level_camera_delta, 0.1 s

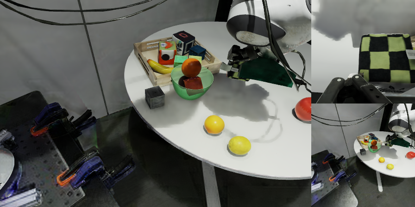R 304 383 570, 4 79 61, -97 -11 21, 70. Camera 511, 0 71 70, 100 -1 0

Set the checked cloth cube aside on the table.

R516531503505496488461
